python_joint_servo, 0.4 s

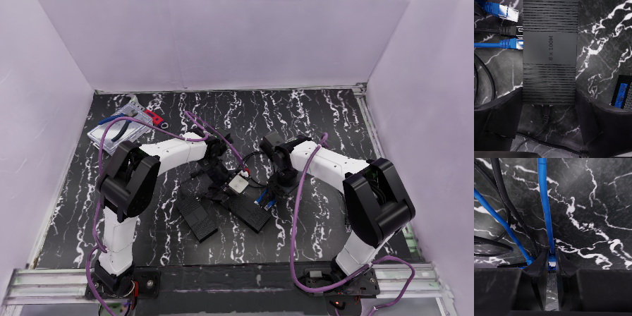R joints 30 99 65 -56 6 81, 245 -144 35, 5 -10 -99, -77 -63 3, 9. L joints -37 121 86 -58 47 94, 245 -6 28, -48 -56 -67, -77 64 1, 65. Camera -117 -14 843, 53 -1 -84, -2 -100 0
right.servo_j([0.521, 1.730, 1.128, -0.972, 0.106, 1.414])
right.gripper.move(0.009)
left.servo_j([-0.640, 2.119, 1.505, -1.017, 0.819, 1.634])
left.gripper.move(0.065)

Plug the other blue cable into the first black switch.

right.servo_j([0.523, 1.718, 1.128, -0.972, 0.120, 1.420])
right.gripper.move(0.000)
left.servo_j([-0.643, 2.153, 1.485, -1.009, 0.727, 1.619])
left.gripper.move(0.040)
